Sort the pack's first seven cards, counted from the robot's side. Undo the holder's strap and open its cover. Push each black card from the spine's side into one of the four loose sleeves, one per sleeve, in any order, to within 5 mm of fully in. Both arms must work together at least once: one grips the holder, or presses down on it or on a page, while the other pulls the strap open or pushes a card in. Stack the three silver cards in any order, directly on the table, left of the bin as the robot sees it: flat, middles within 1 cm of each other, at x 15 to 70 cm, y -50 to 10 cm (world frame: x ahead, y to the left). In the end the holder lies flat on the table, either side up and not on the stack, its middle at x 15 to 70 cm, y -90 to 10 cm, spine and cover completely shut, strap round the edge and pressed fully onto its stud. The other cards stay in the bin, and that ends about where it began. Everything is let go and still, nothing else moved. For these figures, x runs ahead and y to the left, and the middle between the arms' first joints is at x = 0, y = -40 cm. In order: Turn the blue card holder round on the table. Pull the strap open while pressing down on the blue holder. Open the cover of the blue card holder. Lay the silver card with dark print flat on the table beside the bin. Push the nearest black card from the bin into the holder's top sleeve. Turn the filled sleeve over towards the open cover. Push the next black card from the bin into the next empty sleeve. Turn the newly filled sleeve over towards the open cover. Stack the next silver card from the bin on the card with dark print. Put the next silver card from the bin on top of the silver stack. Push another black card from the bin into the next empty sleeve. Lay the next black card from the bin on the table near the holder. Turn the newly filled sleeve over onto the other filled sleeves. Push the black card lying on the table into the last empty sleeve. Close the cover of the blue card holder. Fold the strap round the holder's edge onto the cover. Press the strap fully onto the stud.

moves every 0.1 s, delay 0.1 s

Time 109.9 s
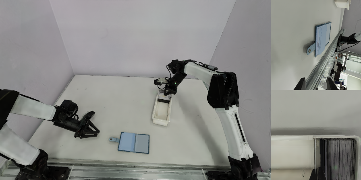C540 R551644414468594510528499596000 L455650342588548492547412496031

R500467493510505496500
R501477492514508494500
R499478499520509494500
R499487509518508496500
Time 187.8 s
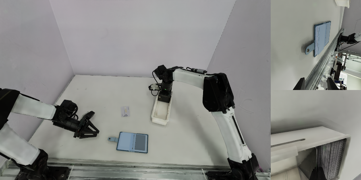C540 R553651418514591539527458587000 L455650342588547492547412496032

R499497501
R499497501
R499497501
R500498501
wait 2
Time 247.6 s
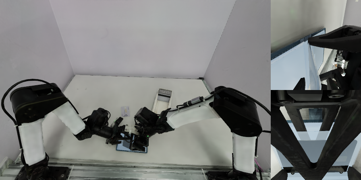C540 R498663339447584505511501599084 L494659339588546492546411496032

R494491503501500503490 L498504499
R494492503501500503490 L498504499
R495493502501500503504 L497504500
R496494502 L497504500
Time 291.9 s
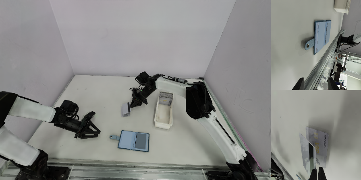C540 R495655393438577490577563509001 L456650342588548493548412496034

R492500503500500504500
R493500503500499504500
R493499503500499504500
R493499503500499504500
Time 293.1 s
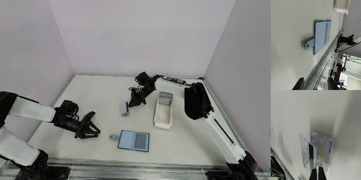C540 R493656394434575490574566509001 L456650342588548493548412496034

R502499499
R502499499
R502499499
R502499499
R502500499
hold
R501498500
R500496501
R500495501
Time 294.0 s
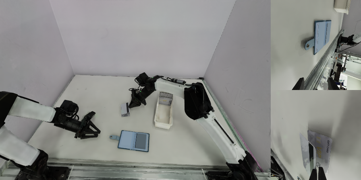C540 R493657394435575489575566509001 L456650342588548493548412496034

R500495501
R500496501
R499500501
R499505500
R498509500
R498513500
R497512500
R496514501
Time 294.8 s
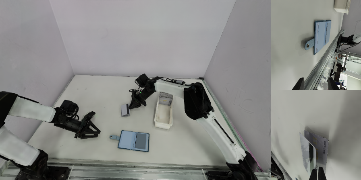C540 R493660393435575489575566509001 L456650342588548493548412496034

R496511500501500500514
R496507501501500500512
R497507500500500500510
R498507500
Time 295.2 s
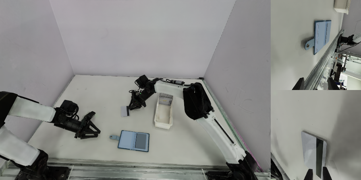C540 R493661393435575490574566509012 L456650342588548493548412496034

R498507500
R498507500
R500505500
R502502500
R508497501500500499512
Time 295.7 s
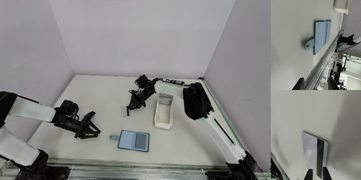C540 R492660394434575490574566509012 L456650342588548493548412496034

R513491501500500499512
R515473499500500499508
R516453497
R526448497505495496500
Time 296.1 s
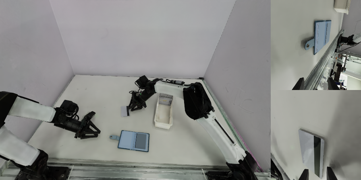C540 R494659392436576488575565508023 L456650342588548493548412496034

R537451498509490493500
R548463500513486489500
R556475502515484485500
R558483502515483483500
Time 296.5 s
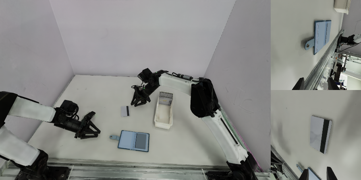C540 R502647391441580489577560521023 L456650342588548493548412496034

R556485501516482482500
R554486500516481481500
R554485501516481481500
R552486503515481481500
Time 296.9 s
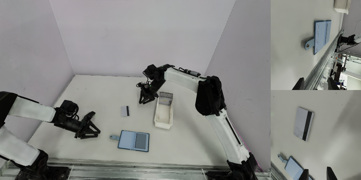C540 R514644391455589493580544541023 L456650342588548493548412496034

R552488506515481480500
R551490507515481480500
R549489509515481480500
R547486512516481481500
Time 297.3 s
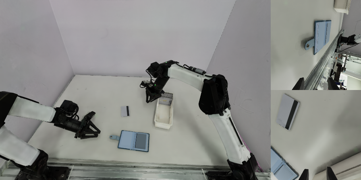C540 R525641393471596500576522562023 L456650342588548493548412496034

R546486515515481480500
R545489517515481480500
R545491517514481479500
R542490523515481480500
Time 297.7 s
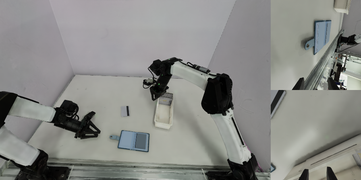C540 R533640397484598509567505574023 L456650342588548493548412496034

R540488526515481480500
R539488529516482480500
R538487532516482480500
R536489532516483481500
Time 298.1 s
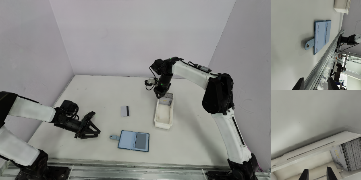C540 R541639403498598520550484585023 L456650342588548493548412496034

R534492529515484483500
R532495524514487485500
R527495517510491489500
R523494517509493491500
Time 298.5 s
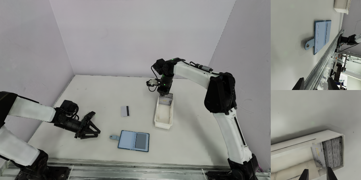C540 R547640408505595530536471588023 L456650342588548493548412496034

R520492517509494492500
R521495515508494492500
R522496512507495492500
R521495513507495492500
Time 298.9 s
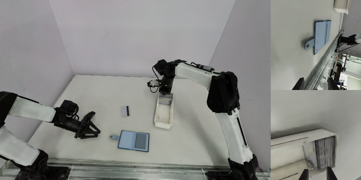C540 R549641410507594534530465589023 L456650342588548493548412496034

R521494513507496492500
R520493513507496493500
R518493510505498494500
R516492508504499495500
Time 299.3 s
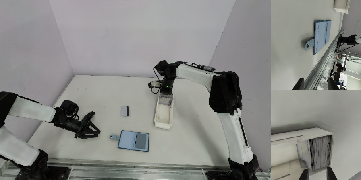C540 R551641412509592538524461589023 L456650342588548493548412496034

R514492507503500496500
R513492505503501496500
R513492504503501497500
R514493504502502497500
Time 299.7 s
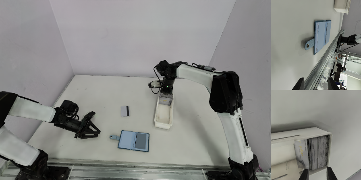C540 R551641413509591540523459588023 L456650342588548493548412496034

R512494503502501497500
R509495503
R505499500
hold
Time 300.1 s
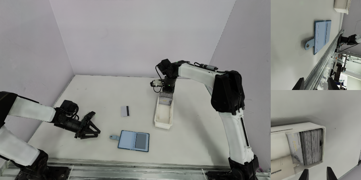C540 R554639414512590542523457587023 L456650342588548493548412496034

R500502498
R499501499
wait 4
R498511499
R498519498
R497525497
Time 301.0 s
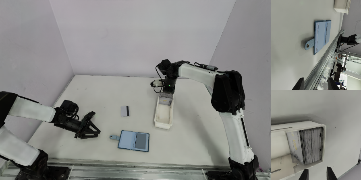C540 R555641413512590541523457588023 L456650342588548493548412496034

R496523499
R495513503
R495510504502500502500
R496510504
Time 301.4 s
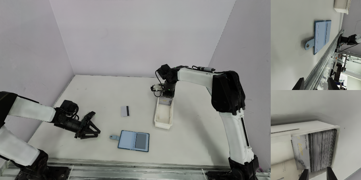C540 R555647413513591540522458588023 L456650342588548493548412496034

R497510502
R497511501
R496512501
R496513501
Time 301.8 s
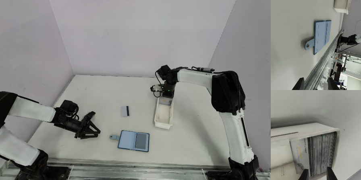C540 R555648413512590541523457587023 L456650342588548493548412496034

R497512502
R498512503
R498512503
R498513503
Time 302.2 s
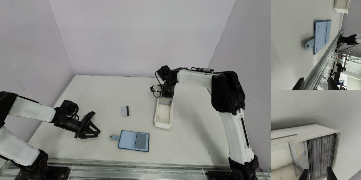C540 R555648414512590542523456587023 L456650342588548493548412496034

R498514502
R498514502
R498513501
R498514501
R498514501
R498514501
R499513501
R499513500
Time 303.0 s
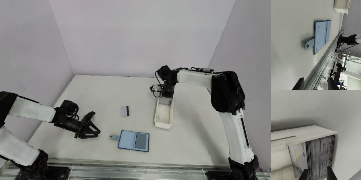C540 R554650414512590542523456587023 L456650342588548493548412496034

R499509500
R499503501
R499499501
R499497501
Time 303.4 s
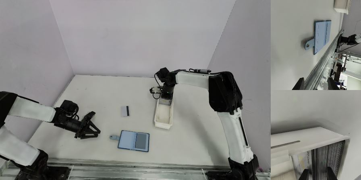C540 R554652414512591540522458588023 L456650342588548493548412496034

R499497501
R500497501
R500497501
R500497501
R500497501
R500497501
R500497501
R500497501
R500497501
R500497501
R500498501
R500498501
hold
R500499500500500500495
R501500500500500500495
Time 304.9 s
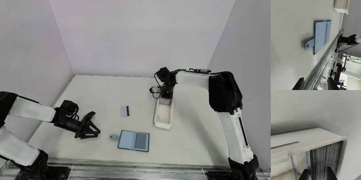C540 R554652414511590541523457588022 L456650342588548493548412496034

R501499499500500500493
R501498499
R501497499500500500492
R501495499501501500494
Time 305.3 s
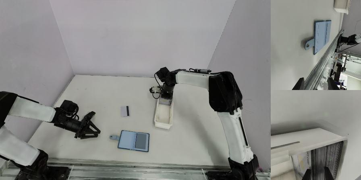C540 R554652414511591540523458588014 L456650342588548493548412496034

R501495500501501500493
R501494500
R501494500501501499490
R501494501501501499494
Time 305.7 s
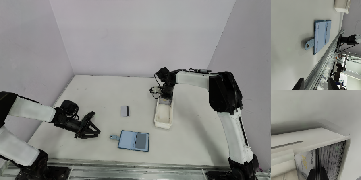C540 R554652413511591540522459588002 L456650342588548493548412496034

R501494501
R501495500
R501497500
R501497500
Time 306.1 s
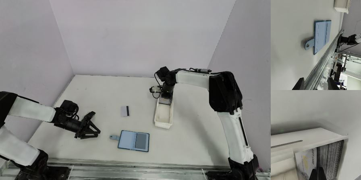C540 R554651414511591540523458588001 L456650342588548493548412496034

R501497500
R501498500
hold
hold
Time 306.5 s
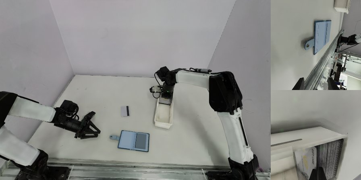C540 R554651414512591540523458588001 L456650342588548493548412496034

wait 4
R500497498494500502500
R499495496487500504500
R498494493483499505500
R499505488478499505500
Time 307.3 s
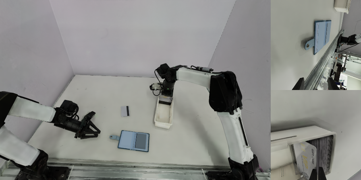C540 R554642417510591539525459588001 L456650342588548493548412496034

R499516481479498504500
R498516477482498502500
R498505476491498500500
R497491481499498499500
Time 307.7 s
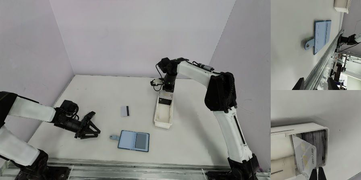C540 R554641415509595531525468591001 L456650342588548493548412496034

R495478482507498498500
R495466480512498496500
R495472483510498497500
R494484489506499499500
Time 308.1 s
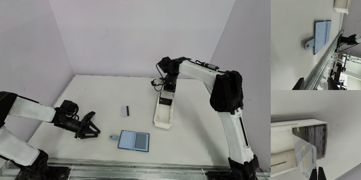C540 R554632410512591539523459588001 L456650342588548493548412496034

R495501497
R498514498
R497517496497499500500
R496517496497499500500
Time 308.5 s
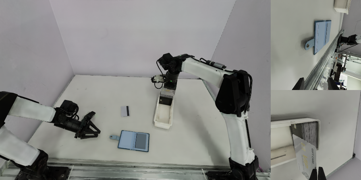C540 R554629410512589543524455586001 L456650342588548493548412496034

R496515496497499500500
R496509498
R495506499
R496506498
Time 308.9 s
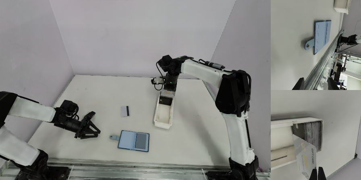C540 R554631410513590543524455586000 L456650342588548493548412496034

R496506498
R497505498
R499504499
R500503500
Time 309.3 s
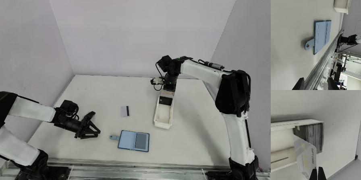C540 R553632409512590542524456587000 L456650342588548493548412496034

R501503500
hold
hold
hold
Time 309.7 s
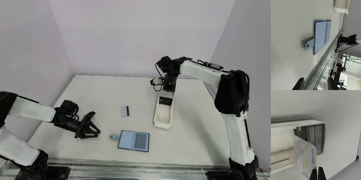C540 R553633409512590541524457587000 L456650342588548493548412496034

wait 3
R491499496496505504500
R482499492492510509500
R475498485488514513500
R472497478486516516500
R475496467485517516500
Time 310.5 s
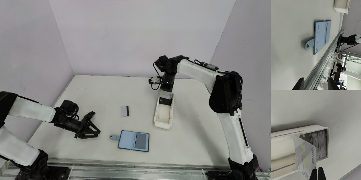C540 R546634407506595532538468587000 L456650342588548493548412496034

R478496463484518516500
R478496463484519516500
R477494466484519517500
R475491471485519518500
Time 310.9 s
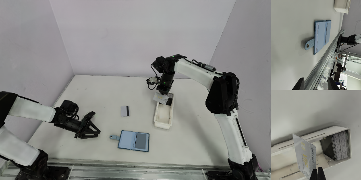C540 R542635399499598519554485583000 L456650342588548493548412496034

R473491473485519518500
R472491476485519518500
R470492477485519518500
R468495479485518519500
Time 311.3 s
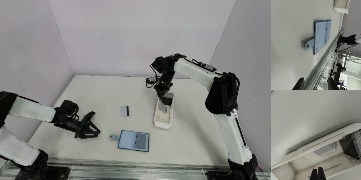C540 R536634393486599508569504572000 L456650342588548493548412496034

R467498481485518519500
R465509484485518519500
R463521486484518518500
R462528489485517518500
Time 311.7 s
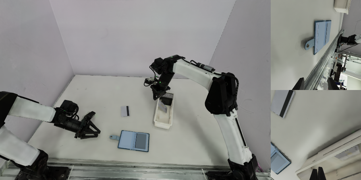C540 R528638388472596498579524557000 L456650342588548493548412496034

R461530494488516518500
R465528497490513516500
R461524500490514517500
R457518502489515518500
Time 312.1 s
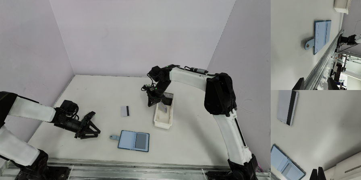C540 R521648386460591492582539541000 L456650342588548493548412496034

R451513505489515518500
R447511508489515518500
R452508509490512515500
R454500513493510514500
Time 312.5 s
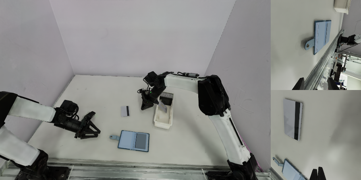C540 R508657387448585488582553521000 L456650342588548493548412496034

R459491515496508514500
R463486515497507513500
R468487512498505511500
R472490509498504509500
